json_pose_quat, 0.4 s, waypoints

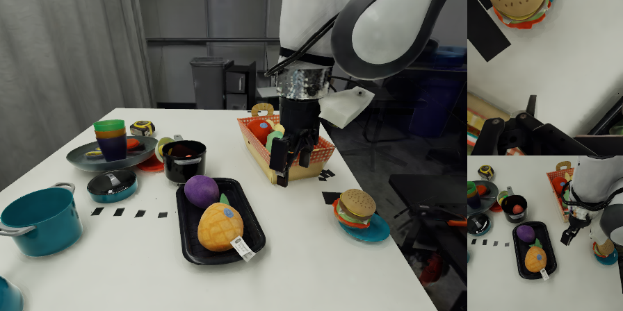R 478 -120 104, -3 1 -100, 57 82 -1, 88. Camera 566 340 399, 7 -87 -48, -100 -8 0
{"arm": {"position": [0.478, -0.120, 0.104], "rotation": [0.015, -0.301, -0.954, -0.001], "gripper": 0.088}}

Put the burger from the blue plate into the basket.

{"arm": {"position": [0.402, -0.116, 0.114], "rotation": [0.000, -0.349, -0.937, 0.001]}}
